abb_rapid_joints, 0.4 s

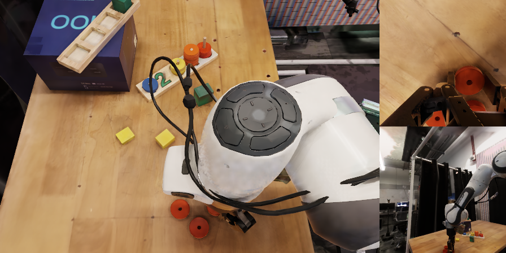R joints 18 14 5 -131 -2 146 -19, 487 216 11, 0 0 -100, -71 71 0, 36. Camera 530 328 552, 4 -45 -89, -100 -9 0
MoveAbsJ [18.3,14.0,5.4,-131.2,-2.4,145.5,-19.4], vmax, fine, tool0;
g_MoveTo 36.3;

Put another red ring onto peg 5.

MoveAbsJ [15.2,8.5,4.0,-132.8,-1.0,141.8,-24.9], vmax, fine, tool0;
g_MoveTo 0.6;
